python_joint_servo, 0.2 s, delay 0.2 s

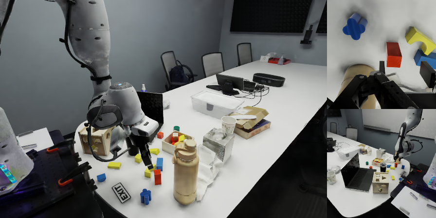R joints -18 33 -3 -147 7 194 0, 427 -188 118, 19 -12 -97, 48 88 -1, 57. Camera 118 -656 629, 58 69 -44, 76 -64 -2
arm.servo_j([-0.321, 0.576, -0.049, -2.568, 0.120, 3.385, 0.002])
arm.gripper.move(0.057)

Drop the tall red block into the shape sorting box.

arm.servo_j([-0.348, 0.669, -0.038, -2.486, 0.126, 3.408, 0.024])
arm.gripper.move(0.056)
